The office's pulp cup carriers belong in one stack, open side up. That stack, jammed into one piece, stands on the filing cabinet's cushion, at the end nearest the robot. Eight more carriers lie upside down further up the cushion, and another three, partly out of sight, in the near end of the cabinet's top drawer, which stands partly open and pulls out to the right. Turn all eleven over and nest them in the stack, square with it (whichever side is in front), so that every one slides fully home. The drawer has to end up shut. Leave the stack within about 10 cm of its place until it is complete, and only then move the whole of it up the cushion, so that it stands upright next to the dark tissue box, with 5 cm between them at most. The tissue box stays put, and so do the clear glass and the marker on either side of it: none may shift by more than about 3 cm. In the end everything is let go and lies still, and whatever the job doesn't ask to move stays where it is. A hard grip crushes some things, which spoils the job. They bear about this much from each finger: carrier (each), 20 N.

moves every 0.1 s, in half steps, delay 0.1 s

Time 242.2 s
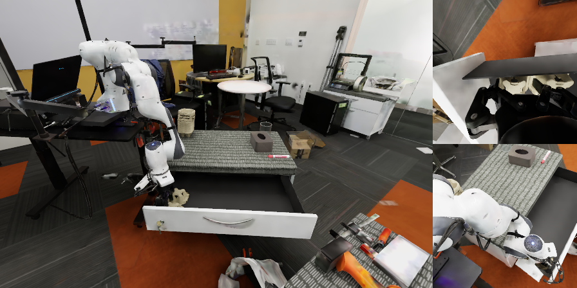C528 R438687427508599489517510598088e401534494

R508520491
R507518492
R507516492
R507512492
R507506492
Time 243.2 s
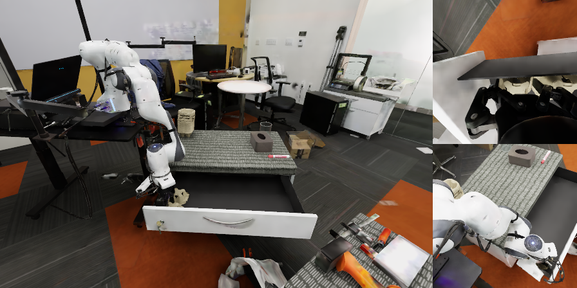C528 R439690425508599487517512598088e400538495

R496498502
R496498502
R496498502
R496498502
R496498502
R496498502
R496498502
R498498503
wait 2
R502496501
R502496501
R503494499500500500482
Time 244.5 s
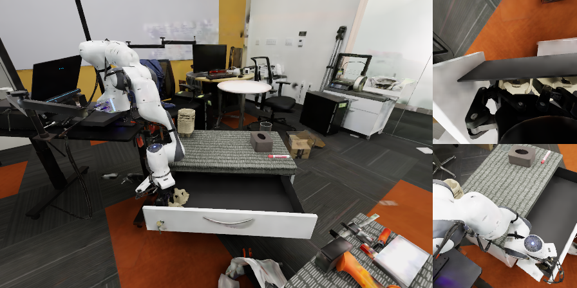C528 R439690426508599487517511598088e400538495

R504494498500500500482
R503494499500500500485
R502498501500500500494
hold
R498504503
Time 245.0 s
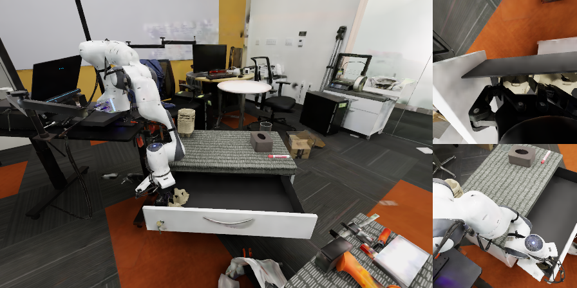C528 R439689425508599487517512598071e400537495

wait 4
R505500499
R506498497
R505488499
R504480500
R502466501
R498456503
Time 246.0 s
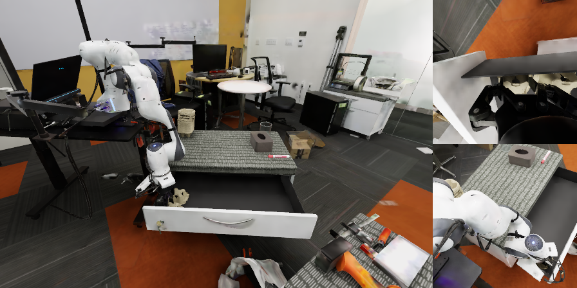C528 R439688425508599487517511598071e401535495

R497434505511508509500
R495416509520514517500
R495382513530520524500
R494354518532522528500e539370513
R493338528534524529500e532362517
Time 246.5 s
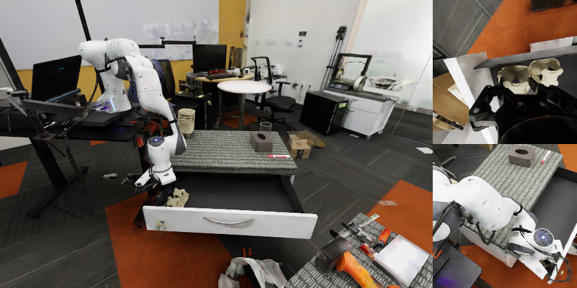C528 R440674426500600499524501597071e405523495

R489332538534524529500
R488336548534526529500
R489342558534526529500
R493348568534524529500
R496354574532524528500
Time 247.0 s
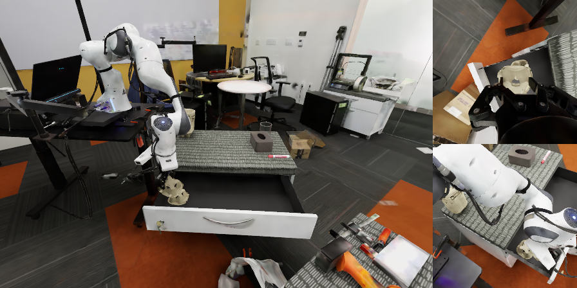C528 R440645434484596524540484590071e408503497

R501360582531524530500
R504366588531524530500
R509372596529522529500
R511378599530522527500
R513386605530522527500
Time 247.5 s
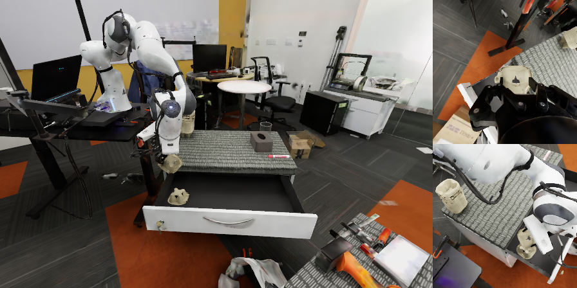C528 R440620451473583549557473578071e408491500

R513392608530522527500
R515400616530524527500
R520406621531524525500
R523426606526522520500
R525446584520518514500
